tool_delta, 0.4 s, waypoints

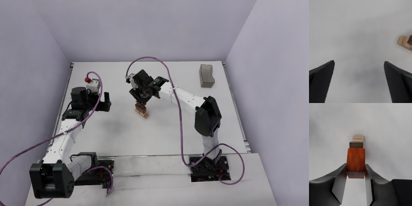R -56 803 488, -44 84 33, 63 2 78, 30. L -263 784 466, 22 57 79, 97 -8 -21, 91. Camera 952, 2 86 51, 100 -3 0

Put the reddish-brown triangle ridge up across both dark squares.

R503496503498501501487 L500500500500500500500
